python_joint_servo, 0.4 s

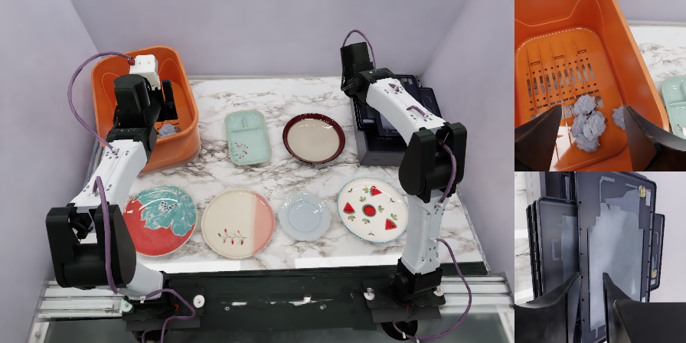R joints 12 124 110 -36 40 -14, 533 -304 159, 60 -53 -59, -5 -77 64, 24. L joints 0 89 66 3 0 -1, 477 312 225, 94 2 -35, 2 -100 1, 65. Camera -102 76 851, 49 -2 -87, -4 -100 0
right.servo_j([0.207, 2.173, 1.922, -0.629, 0.704, -0.245])
right.gripper.move(0.024)
left.servo_j([-0.004, 1.545, 1.147, 0.053, -0.002, -0.018])
left.gripper.move(0.065)

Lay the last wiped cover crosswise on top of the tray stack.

right.servo_j([0.380, 1.961, 1.809, -0.697, 0.655, -0.003])
right.gripper.move(0.049)
